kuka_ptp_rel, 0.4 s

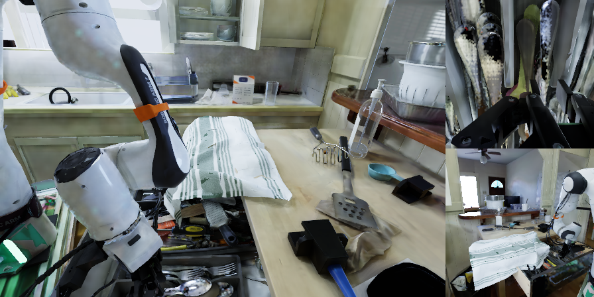R joints 14 17 -44 -154 97 165 -100, 293 -258 -136, 25 -6 -97, 39 92 4, 27. Camera 271 -583 370, 41 79 -45, 89 -44 4

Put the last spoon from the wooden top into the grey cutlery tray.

PTP_REL {A1 0.02, A2 -0.30, A3 -0.34, A4 -0.14, A5 -0.83, A6 -0.29, A7 0.55}
GRIP(25.9)
